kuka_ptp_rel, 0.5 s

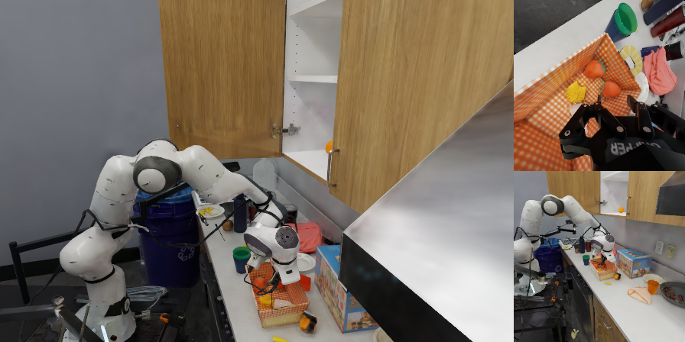R joints -13 24 22 -120 44 138 0, 564 189 98, -1 59 -80, 47 71 52, 61. Camera 487 -865 841, -1 96 -29, 100 1 0

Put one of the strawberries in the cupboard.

PTP_REL {A1 0.21, A2 -0.20, A3 -0.10, A4 -0.23, A5 0.16, A6 0.40, A7 0.00}
GRIP(61.2)
